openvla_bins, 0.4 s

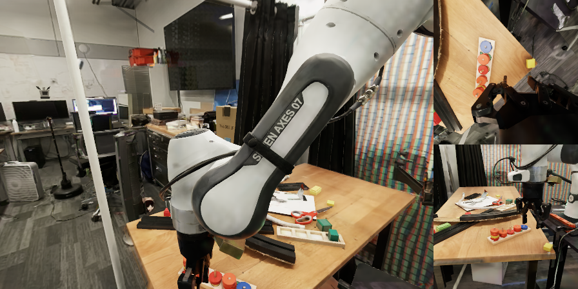R -35 313 450, 5 97 23, -24 23 -94, 55. Camera 512, -2 -97 -25

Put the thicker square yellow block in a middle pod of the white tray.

140 137 93 128 109 124 170
